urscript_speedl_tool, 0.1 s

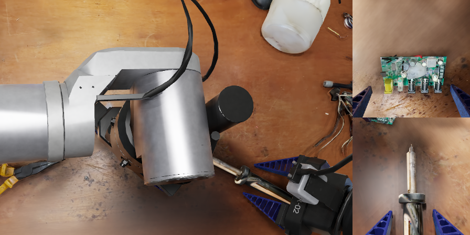R 280 672 40, -65 70 29, 41 0 91, 49. L 73 672 75, -1 100 0, 76 0 -65, 96. Camera 689, 21 96 20, 98 -22 0

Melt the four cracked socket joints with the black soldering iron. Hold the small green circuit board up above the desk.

speedl(in_tool([-0.002, 0.004, -0.002, 0.00, 0.00, 0.00]), a=5) # right
rq_move(137) # right
speedl(in_tool([-0.004, 0.000, 0.002, 0.00, 0.00, 0.00]), a=5) # left
rq_move(20) # left
